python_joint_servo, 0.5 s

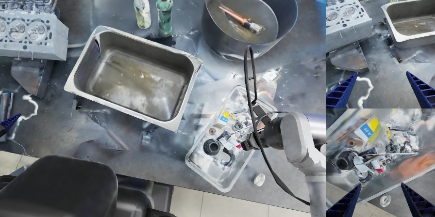R joints 98 -109 -102 -97 67 -81 64, 295 -466 159, 4 10 -99, 53 -85 -7, 83. L joints 65 51 69 -130 125 51 136, 251 420 217, 77 -30 -57, -37 -93 -2, 103. Camera 182 -169 874, 24 6 -97, 17 -98 -2
right.servo_j([1.707, -1.911, -1.781, -1.684, 1.164, -1.420, 1.119])
right.gripper.move(0.083)
left.servo_j([1.128, 0.887, 1.210, -2.264, 2.179, 0.896, 2.372])
left.gripper.move(0.103)

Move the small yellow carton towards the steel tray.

right.servo_j([1.579, -2.151, -1.772, -1.636, 1.221, -1.428, 0.721])
right.gripper.move(0.084)
